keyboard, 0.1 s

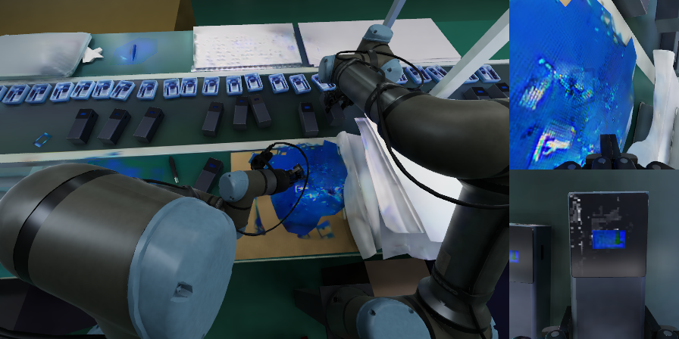R 336 683 638, -11 99 -3, 99 11 13, 56. L 163 668 319, 72 57 39, 51 -82 27, 1. Camera 746, 0 89 46, 100 0 0

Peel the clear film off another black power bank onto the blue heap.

R> a1 f5 w2 i1 e1 l2 x40 L> d1 f3 s1 x1
